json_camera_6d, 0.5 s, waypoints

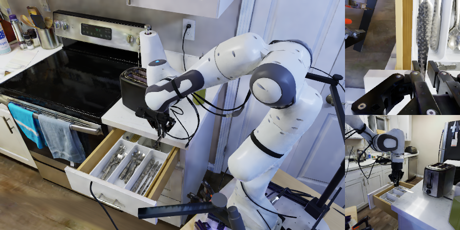R -48 84 1153, 3 81 59, -91 -22 34, 18. Camera 863, 1 -78 -63
{"arm": {"position": [-0.048, 0.084, 1.153], "rotation": [-0.406, 0.549, -0.731, -0.913, -0.221, 0.342], "gripper": 0.018}}

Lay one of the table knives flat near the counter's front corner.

{"arm": {"position": [0.041, 0.029, 1.230], "rotation": [-0.397, 0.571, -0.718, -0.917, -0.216, 0.336], "gripper": 0.000}}
